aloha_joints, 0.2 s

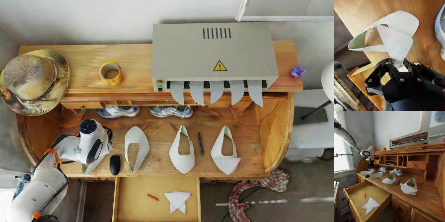R joints 73 37 -50 -119 45 135 102, 516 237 226, -5 3 -100, 95 -31 -5, 46. Camera 335 -145 1435, 34 8 -94, 16 -99 -2
[1.276, 0.649, -0.879, -2.074, 0.778, 2.352, 1.776, 0.51]

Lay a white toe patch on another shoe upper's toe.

[1.217, 0.752, -0.827, -1.932, 0.779, 2.290, 1.780, 0.06]
